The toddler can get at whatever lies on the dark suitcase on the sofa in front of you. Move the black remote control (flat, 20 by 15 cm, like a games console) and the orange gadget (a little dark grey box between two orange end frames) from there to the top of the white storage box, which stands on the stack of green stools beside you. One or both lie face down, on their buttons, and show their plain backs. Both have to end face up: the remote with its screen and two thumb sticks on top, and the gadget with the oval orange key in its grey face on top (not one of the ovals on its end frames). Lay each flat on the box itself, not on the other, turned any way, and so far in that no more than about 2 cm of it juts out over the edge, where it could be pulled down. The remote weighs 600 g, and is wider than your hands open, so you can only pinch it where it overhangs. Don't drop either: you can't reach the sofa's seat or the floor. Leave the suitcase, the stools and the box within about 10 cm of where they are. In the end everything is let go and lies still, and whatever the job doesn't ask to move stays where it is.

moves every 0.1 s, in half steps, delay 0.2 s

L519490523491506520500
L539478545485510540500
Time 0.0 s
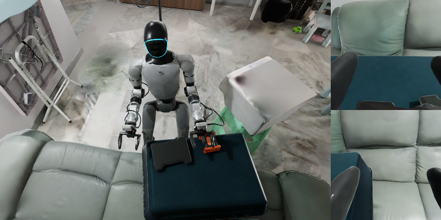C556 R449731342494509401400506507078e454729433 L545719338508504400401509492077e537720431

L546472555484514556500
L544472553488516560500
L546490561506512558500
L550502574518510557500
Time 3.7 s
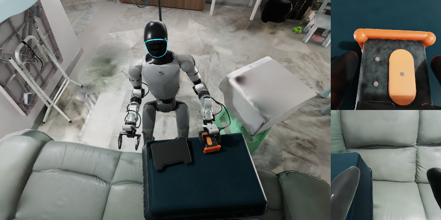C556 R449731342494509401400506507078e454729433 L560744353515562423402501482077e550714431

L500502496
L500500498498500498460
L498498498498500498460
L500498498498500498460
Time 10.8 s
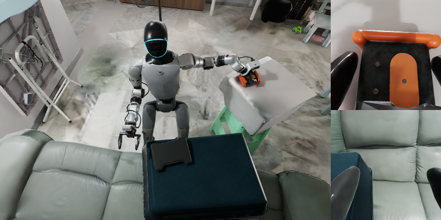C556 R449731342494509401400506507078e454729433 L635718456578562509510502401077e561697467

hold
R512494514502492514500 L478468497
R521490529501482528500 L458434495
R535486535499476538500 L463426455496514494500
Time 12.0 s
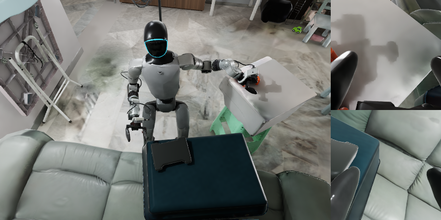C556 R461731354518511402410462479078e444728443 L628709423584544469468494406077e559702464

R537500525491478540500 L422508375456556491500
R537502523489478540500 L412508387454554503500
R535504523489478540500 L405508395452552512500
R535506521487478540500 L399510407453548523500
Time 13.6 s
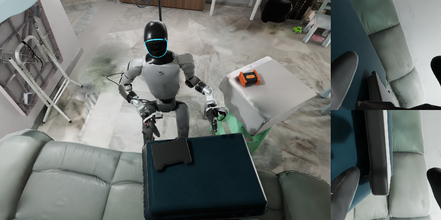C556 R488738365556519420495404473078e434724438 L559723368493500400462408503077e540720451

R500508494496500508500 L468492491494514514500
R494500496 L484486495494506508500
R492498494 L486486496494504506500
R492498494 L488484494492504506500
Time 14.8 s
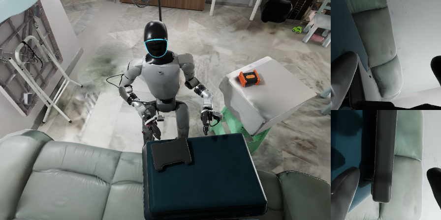C556 R490741363557521421505403478078e435724435 L550723365480493402477403512077e539720448

hold
R515506480502500496500
R529510461504502492500
R534518453506502494500
R531522461508500496500
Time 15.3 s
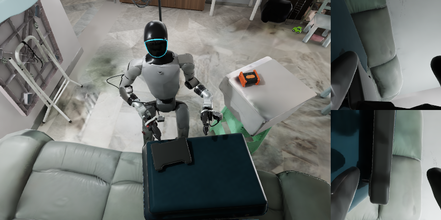C556 R491740361557519420504402479078e436724433 L549722365480492402477403512077e539721448

R519518479506498498500
R517514483
R519510481
R521508479
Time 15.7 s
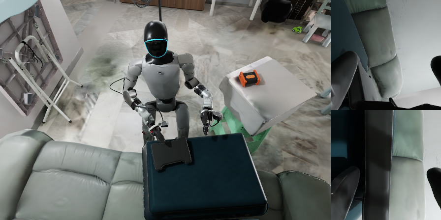C556 R496742354557520420502403477078e442725426 L549722365480493402477404512077e539721448

R514508488
R512508492
R514504490
R516502489
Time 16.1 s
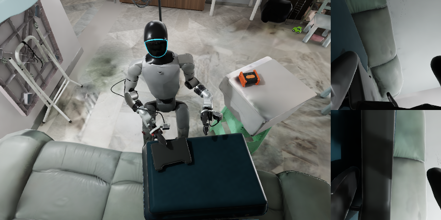C556 R498743350557520420502403476078e445725423 L549723365480493402477404512077e539721448

R514504488
R514504490
R514504490
R510502494
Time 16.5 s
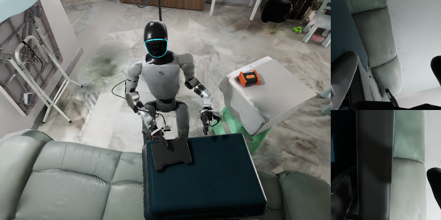C556 R500743348557520420502403476078e447724421 L549723365480493402477404512077e539721448

R506502498
R506500502500498500460
R506500502500498498460
R506496500500500498460
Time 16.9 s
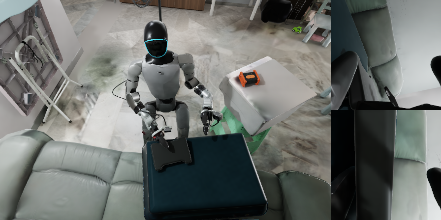C556 R500744347557521420502403476071e448724420 L549723365480493402477404512077e539721448

R506488498496500496460
R508484498496500496467
R508484498494498496468
R508484498494498496468
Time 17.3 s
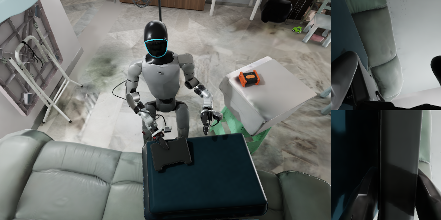C556 R500746347556524421504404473033e448724420 L549723365480493402477404512077e539721448

R508484498496498496468
R504490498
R502492498
R500496498
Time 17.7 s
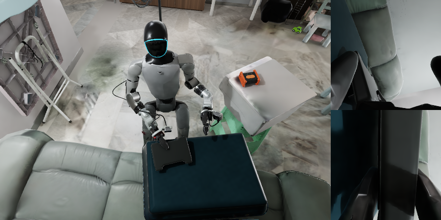C556 R501745347557522421502403475033e448724420 L549723365480493402477404512077e539721448

hold
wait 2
R498468500505498480490
R496436500509494460490
R496426502512490444490
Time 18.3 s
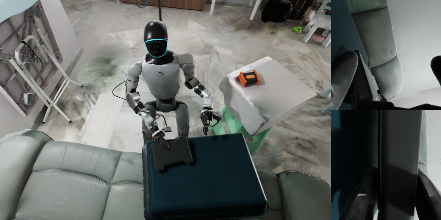C556 R501744347557522421501403474033e448724420 L549723365480493402477404512077e539721448

R494438504514486440490
R492454506516482438490
R490458504518482439490
R488464502522482441490
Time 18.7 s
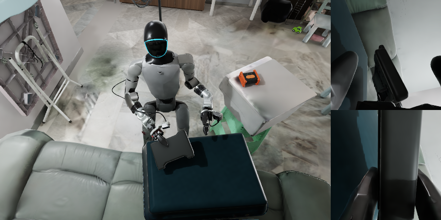C556 R501732347566508426474409467033e445723420 L549723365480493402477404512077e539721448

R486462502524480441490
R488464504526480441490
R488466506528480441490
R488466506532480443490
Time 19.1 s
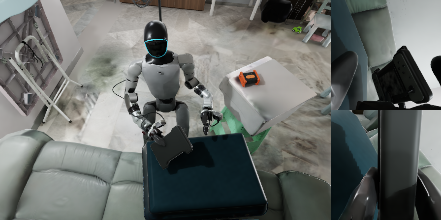C556 R499727347573493432449428453033e445722418 L549723365480493402477404512077e539721448

R486466504534480445490
R486466504536482447490
R486468504536482447490
R486472504540484449490
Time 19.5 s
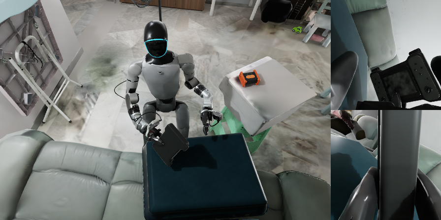C556 R498723347575484436437454437033e446722418 L549723365480493402477404512077e539721449

R488474504540484451490
R490476504542484451490
R492478504541484453490
R494480504541484453490
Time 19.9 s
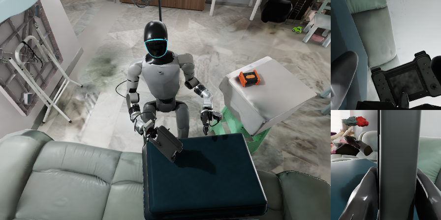C556 R495718346573477436433496426033e447723419 L549723365480493402477404512077e539721449

R496480506541486453490
R496482504541486453490
R498484502540488451490
R500486500540488451490
